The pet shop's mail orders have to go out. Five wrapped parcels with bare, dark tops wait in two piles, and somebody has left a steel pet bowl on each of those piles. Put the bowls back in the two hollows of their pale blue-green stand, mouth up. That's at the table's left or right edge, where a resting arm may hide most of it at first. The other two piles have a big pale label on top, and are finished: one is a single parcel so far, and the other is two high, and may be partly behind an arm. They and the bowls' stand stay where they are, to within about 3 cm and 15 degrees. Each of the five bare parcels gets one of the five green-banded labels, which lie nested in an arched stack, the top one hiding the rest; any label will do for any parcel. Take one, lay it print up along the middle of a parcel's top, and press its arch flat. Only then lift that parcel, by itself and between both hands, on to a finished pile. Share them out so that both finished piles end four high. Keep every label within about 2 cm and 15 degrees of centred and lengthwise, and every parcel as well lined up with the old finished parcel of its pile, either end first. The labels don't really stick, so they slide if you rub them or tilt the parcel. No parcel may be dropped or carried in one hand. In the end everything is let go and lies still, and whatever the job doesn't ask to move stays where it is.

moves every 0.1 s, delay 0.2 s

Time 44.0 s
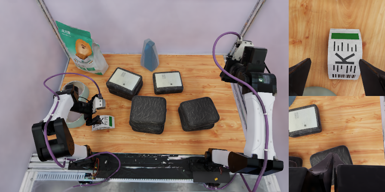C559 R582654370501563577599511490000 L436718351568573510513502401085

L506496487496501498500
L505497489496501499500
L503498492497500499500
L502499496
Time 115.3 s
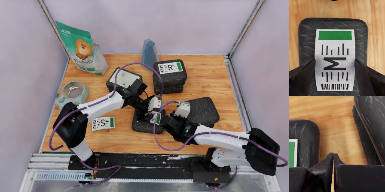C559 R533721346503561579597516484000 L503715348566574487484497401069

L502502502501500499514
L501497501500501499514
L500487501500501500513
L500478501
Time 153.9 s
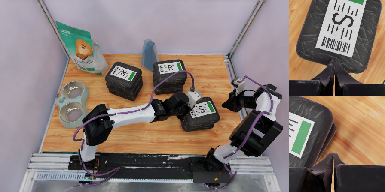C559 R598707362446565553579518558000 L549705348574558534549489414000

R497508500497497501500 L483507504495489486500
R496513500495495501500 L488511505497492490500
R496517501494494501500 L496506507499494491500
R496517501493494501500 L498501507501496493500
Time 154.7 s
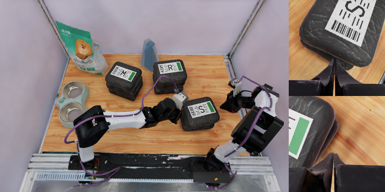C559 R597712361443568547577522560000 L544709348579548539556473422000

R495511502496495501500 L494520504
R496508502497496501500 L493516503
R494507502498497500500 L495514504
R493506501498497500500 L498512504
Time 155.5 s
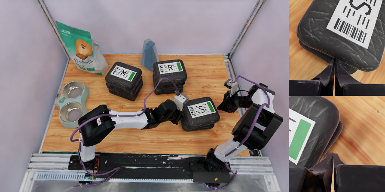C559 R594715362441569542573525563000 L545715348578548540557473422000

R497504500 L497501503
R497504500 L497501503
R498504500 L497501503
R499503500 L497501503
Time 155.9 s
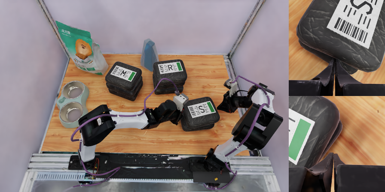C559 R594715362441569542573525563000 L546715349578548540557473422000

R500502500 L497501502
L497502502
L497502502
L497502501
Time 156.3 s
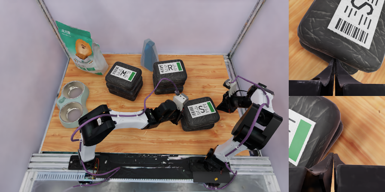C559 R594715361441569541573525563000 L545715349578548540557473422000

L498502500
L498502499
hold
hold
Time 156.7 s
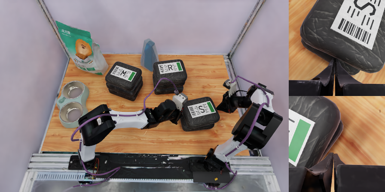C559 R594716361441569541573526563000 L545715350577548541558473423000

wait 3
R499500500
R497500500 L499499500
R495501499 L499499501
R493502499 L498499502
R491501497500500501500 L500496503500500499500
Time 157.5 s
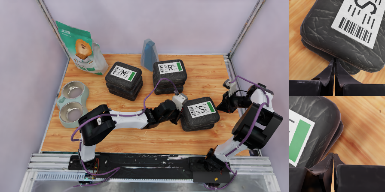C559 R593716362440569541573526563000 L545716350577549541558473423000

R491498497500500501500 L502495502500501498500
R488495495500500503500 L507490501501501496500
R485493493499500505500 L512485500501502494500
R481491491498500507500 L516479500502502492500
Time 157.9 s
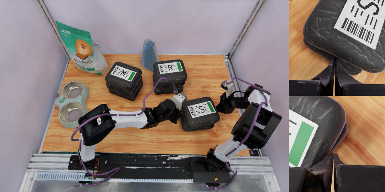C559 R591718361439569538572529563000 L544716350577549541558473423000

R476489489497500509500 L519475501502502490500
R476485489497500509500 L521468503503501488500
R476482488496500510500 L523460505504500487500
R477475489497500509500 L523450506504500485500
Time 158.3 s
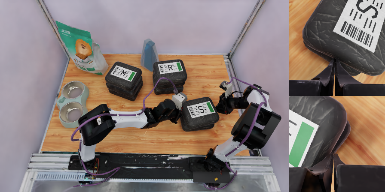C559 R590719360438569538572530563000 L545715351577548542558473423000

R478468489497500509500 L523439506505500484500
R478462489497500509500 L522434505504500484500
R477457489497500510500 L521430503504501484500
R476461488496500510500 L520431501504501484500
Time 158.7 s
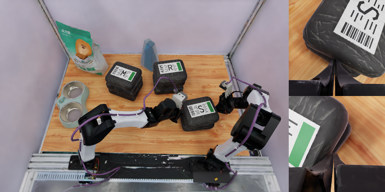C559 R590717360439570538572529563000 L545714352577548543559473424000

R475466486495500511500 L519433500504502484500
R475472486495500511500 L519438500504502484500
R476476486495500511500 L520442500504502484500
R476478486495499511500 L520444500505502484500
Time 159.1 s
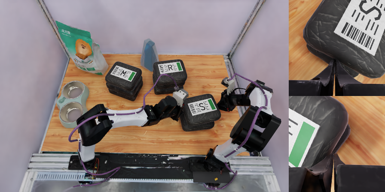C559 R590711361440570539572527563000 L545710352576548544560473425000

R476479487496499511500 L520444500505502484500
R477479488496500511500 L521444500505502484500
R477480488497500510500 L521443501505502483500
R477480489497500510500 L521443501505502483500
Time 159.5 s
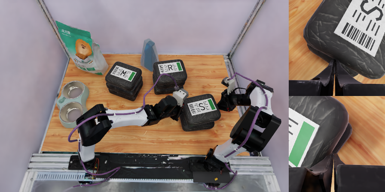C559 R589711360439570538572529563000 L544710352575549544561474425000

R477480489497500510500 L521443501505502483500
R477480489497500510500 L522443500505502483500
R478481489497499510500 L521445501505502483500
R478483489496499511500 L521449500505503484500
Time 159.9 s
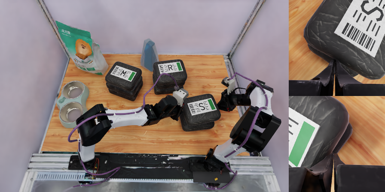C559 R589710360439570538572528563000 L544709353575549544561474425000

R477485489495499511500 L521452498504503484500
R477485488495499511500 L520453498504503484500
R477486488495499511500 L520454498504503484500
R477486488495499511500 L520454498504503485500
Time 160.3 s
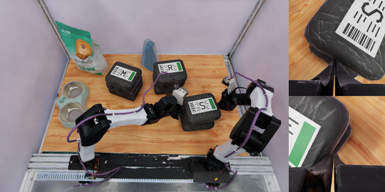C559 R590709360440570539573527563000 L544707353575548545561474425000

R477484492496499510500 L520451498504506485500
R477482495498499509500 L519448499504509485500
R475476502499500509500 L515442504505509486500
R474471507500500508500 L513437507505511486500
R471464514500501508500 L509430511506512487500
R469459518500501508500 L506426513506513488500
R467455521499502508500 L503429514505514490500
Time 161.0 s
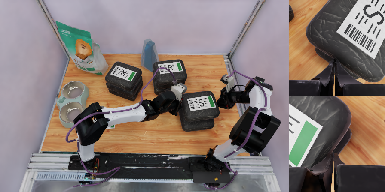C559 R588707363440570539572527564000 L542703358575548545561474425000

R466453522498502509500 L501434512504515491500
R466454524499502509500 L501446510502516494500
R466457525499502509500 L500458507500517496500
R470469518497501510500 L504470498499517497500
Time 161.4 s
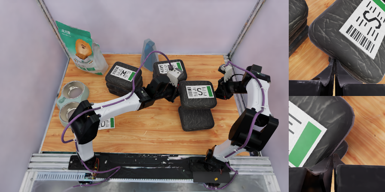C559 R583696372442570542574523564000 L538688370577543546560474424000

R469474521498501509500 L504479499499517497500
R469476525499501508500 L503486501498518498500
R472478522500501507500 L506491499498517498500
R469479528501500506500 L504494507498517498500
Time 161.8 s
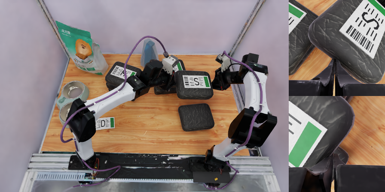C559 R578688379442569543575525562000 L533678378579542544557474422000

R468481533502501506500 L503499510498517499500
R472483532503500505500 L507503504498517499500
R468484536505500505500 L504506507497517499500
R467484538506500505500 L503507507497518499500
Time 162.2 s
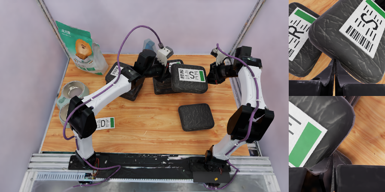C559 R572685386442569542576528559000 L527674387581542542555475420000

R471483536507500504500 L507506503497518499500
R468482541508500504500 L504507507497518498500
R466482543508500504500 L504509507496519498500
R471481539509500504500 L508508501496519498500
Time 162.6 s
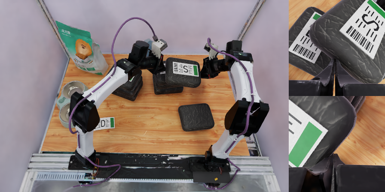C559 R566685393442570542577529557000 L521674397581543540553476419000

R467481543510500504500 L505510504495519498500
R466481544510500504500 L504512504495520498500
R471480540510500504500 L509510497495519498500
R469483539510499504500 L509514496494518498500
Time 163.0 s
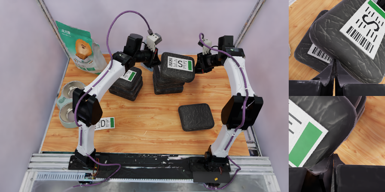C559 R560686402444570543579530554000 L516674407582543538550477417000

R471487534510499504500 L511517492493518498500
R475485531510499504500 L515515487493518498500
R476488527511498504500 L515518486493517497500
R476490525511498504500 L516520483493516497500
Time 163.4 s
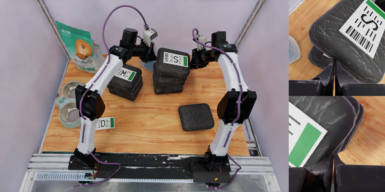C559 R555687409445571544580530552000 L511674415583543535547478415000

R479486522511497504500 L519517479494516497500
R481491519511497504500 L520519479494515497500
R483495516510496504500 L522520477495515497500
R483495515510496504500 L522520476494514497500
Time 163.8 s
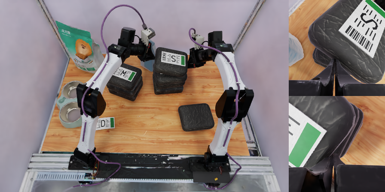C559 R553688411446571545581530550000 L509676417584543533546478414000

R483494513510496503500 L522522476494514497500
R483492512510496503500 L522519477494513496500
R484492511510496503500 L523516477495513496500
R484492510509496503500 L523514477496513496500
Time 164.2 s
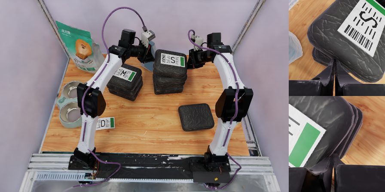C559 R553691412446571545581530550000 L509680417583545532545477414000

R484492508508496503500 L523512476496513496500
R484491507508496503500 L523510475496513496500
R484490507508496503500 L523508475496513496500
R484489506508496503500 L524505474496513496500
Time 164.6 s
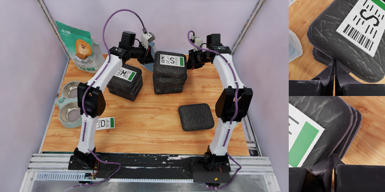C559 R553693413446570546581530550000 L508683418583546532546476414000

R484488506508496503500 L524503474496513495500
R484487505508496503500 L524503474496513495500
R484487505508496503500 L524503474496513495500
R484486505507496503500 L524503474496513495500
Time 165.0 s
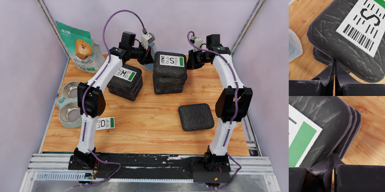C559 R553693413446570546581530550000 L508684418583546532546476414000

R485486505507496503500 L524503474496513495500
R485486505507496502500 L524503474496513496500
R485486505507496502500 L524502473496513496500
R484486505507496503500 L523502473496513496500
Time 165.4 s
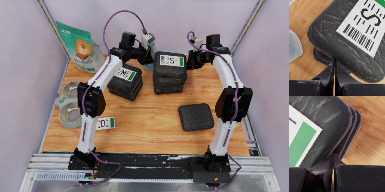C559 R553694413446570546581530550000 L508684418583546532546476414000

R484485506507496503500 L524503473496513496500
R485484507507496503500 L524504472496513496500
R485485508507496502500 L524506471496513496500
R484486509506495502500 L525508469495513496500
R484487508506495503500 L525507468496513496500
R484490508505495503500 L525504467496512496500
R483492509505495503500 L525503466496512496500
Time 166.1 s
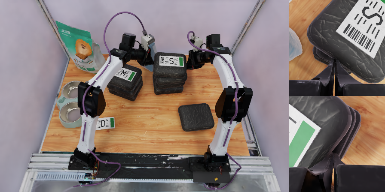C559 R553693413446570547582530550000 L508687418583546532546476414000

R483491509505495503500 L525503467496512496500
R484491509505495503500 L526502467495512496500
R484491509506495503500 L526502468494512496500
R484491509506495503500 L526502467494512497500
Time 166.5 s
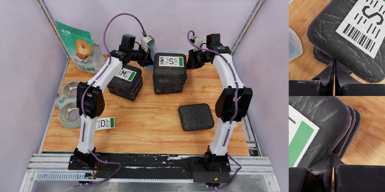C559 R553693413446571546582530549000 L508687418583545532546477414000

R484491509506495503500 L526502467494512497500
R484491509506495503500 L526502468494512497500
R484491509506495503500 L526502467494512497500
R484492508506495503500 L526502467494512497500
R484491508506495503500 L526502467494512497500
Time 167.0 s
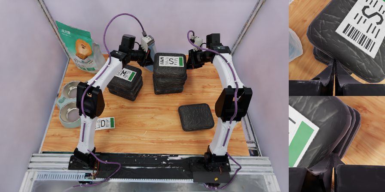C559 R553693414446571546582530549000 L508687418583545532546477414000

R488492509506496503500 L523503469494512497500
R491493510506496502500 L521503470494512497500
R499494512507498500500 L515505472493510498500
R507495514507499499500 L509508474493509499500
R515495515508500498500 L503510475491508500500
R522495516508501497500 L497512476490506501500
R525493515507501497500 L491508479491505501500
R527490513507502498500 L485505481491504502500
R526490508505502498500 L484500481493505502500
R527492501503502499500 L481494483495505503500
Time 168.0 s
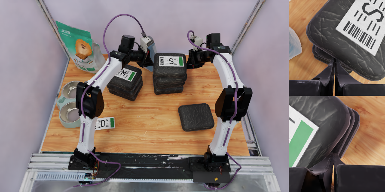C559 R554692414446571546581528551000 L507688417583545531545476414000

R532494490503501499500 L476490477497506504500
R536496481503500498500 L472486469499508505500
R541501471504500498500 L469485459500510505500
R542499465506500497500 L466489452499510505500
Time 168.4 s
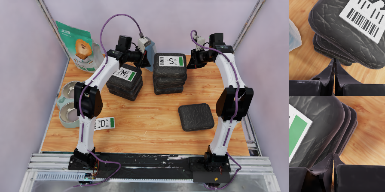C559 R557693413445571545581530550000 L502689415582549529545475415000

R538495467508499497500 L467497451498510505500
R537495472510499497500 L467503452497510505500
R536500474511498497500 L468507452496510505500
R537507472510498497500 L467508451496510505500
